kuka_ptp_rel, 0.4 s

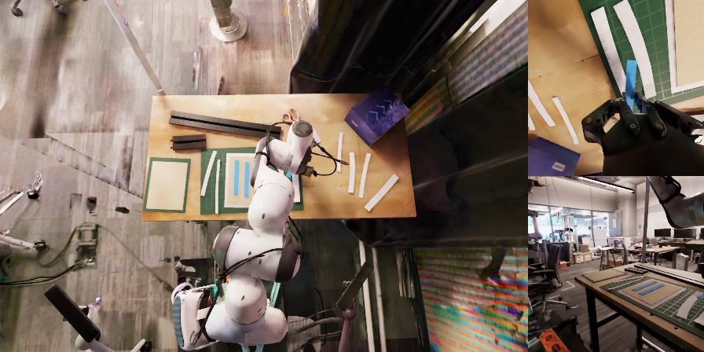R joints -5 27 -14 -107 6 134 -2, 602 -201 50, 0 2 -100, 34 94 1, 19. Camera 225 -60 1308, 24 -1 -97, -3 -100 0

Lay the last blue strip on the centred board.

PTP_REL {A1 2.80, A2 -4.42, A3 1.00, A4 -6.60, A5 -2.00, A6 2.26, A7 0.47}
GRIP(0.2)
